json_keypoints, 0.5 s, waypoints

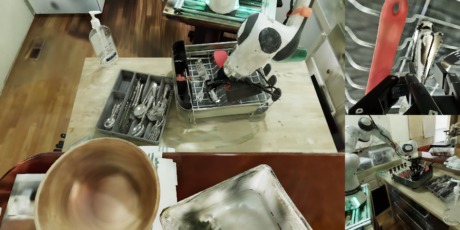R 596 62 75, -10 -33 -94, 63 -75 20, 30. Camera 1134 62 818, -45 -14 -88, -29 96 -1
{"arm": {"points": [607.5, 102.4, 187.2, 579.7, 81.1, 69.8, 611.3, 43.7, 79.7]}}

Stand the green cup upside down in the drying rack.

{"arm": {"points": [590.3, 115.5, 230.8, 562.6, 94.0, 113.3, 596.3, 58.1, 122.6]}}
